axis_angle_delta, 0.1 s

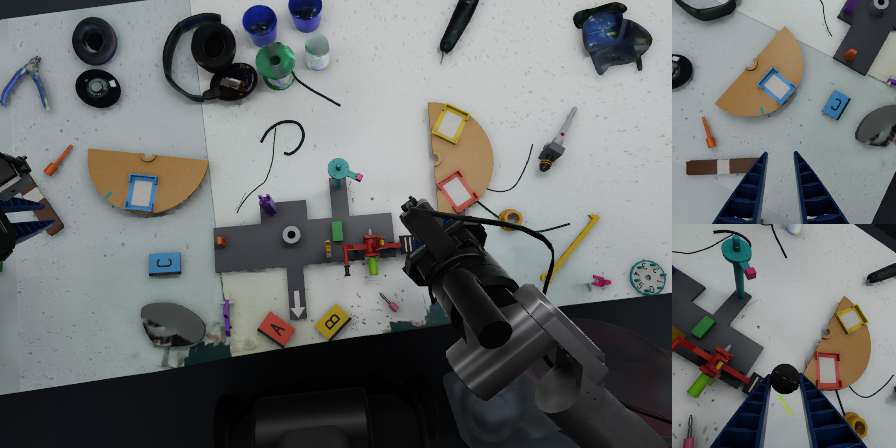R 346 -214 128, 59 10 -80, 50 -82 27, 28. L 416 364 178, 21 -35 -91, -86 -50 0, 25. Camera 241 -57 859, 17 -2 -99, -11 -99 0

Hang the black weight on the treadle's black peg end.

right position: -2.8 0.9 1.0; rotation: 0.14 -0.18 0.97 1.0; gripper: 1.6
left position: 0.0 0.0 0.0; gripper: 2.5
